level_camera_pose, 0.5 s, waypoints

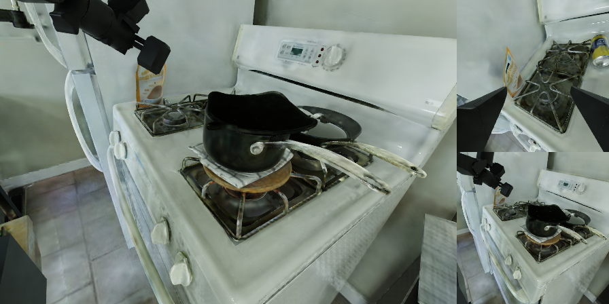R -195 73 543, 19 46 87, 86 34 -37, 86. Camera 283, 2 53 85, 100 -4 0
R451518386519546587586534463086

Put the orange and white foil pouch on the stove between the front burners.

R431523394500540592588544481086
